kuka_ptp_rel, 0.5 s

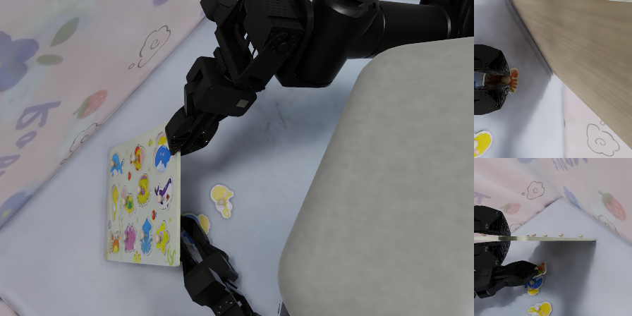R joints -15 -35 32 -133 -151 -3 -75, 326 24 243, 9 69 -72, -60 -54 -59, 6. L joints 39 29 -28 -114 14 -6 25, 279 121 43, 89 -19 -42, -19 -98 4, 12. Camera 168 65 883, 12 -14 -98, -76 -65 0

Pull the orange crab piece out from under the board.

R: GRIP(0.0)
L: PTP_REL {A1 7.53, A2 -3.11, A3 18.60, A4 2.93, A5 -2.74, A6 -3.63, A7 -27.04}
L: GRIP(0.0)
